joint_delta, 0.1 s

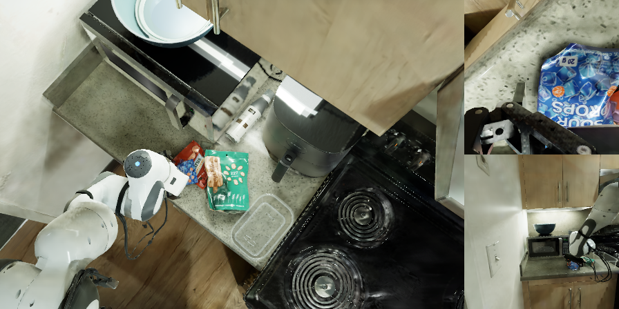R joints -5 37 -9 -117 -1 162 62, 600 -175 9, 12 -14 -98, 95 30 7, 88. Camera 336 -369 1373, 25 1 -97, 7 -100 0

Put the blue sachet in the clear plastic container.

R483498517501514499489496
